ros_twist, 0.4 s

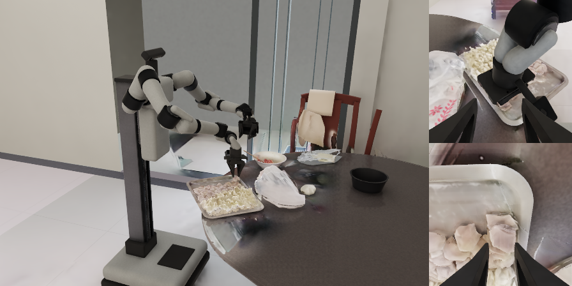R 440 -52 47, 6 -11 -99, 81 59 -1, 25. L 446 64 205, 1 -95 -31, -100 -1 0, 44. Camera 906 -1659 820, -32 88 -34, 94 34 0

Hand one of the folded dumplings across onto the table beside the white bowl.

right_twist: {linear: {x: 0.002, y: 0.000, z: -0.016}, angular: {x: -0.07, y: -0.06, z: 0.01}}
right_gripper: {position: 0.026}
left_twist: {linear: {x: 0.000, y: 0.000, z: 0.000}, angular: {x: 0.00, y: 0.00, z: 0.00}}
left_gripper: {position: 0.044}
